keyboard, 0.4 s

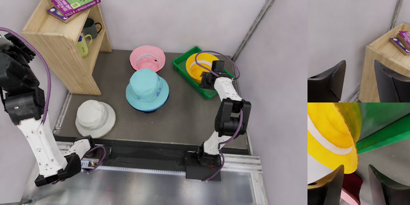R 297 830 592, 9 84 54, -16 54 -83, 43. L -470 388 414, -61 -19 77, 79 -9 60, 50. Camera 958, 0 88 47, 100 0 0

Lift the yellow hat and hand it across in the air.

R> d1 w1
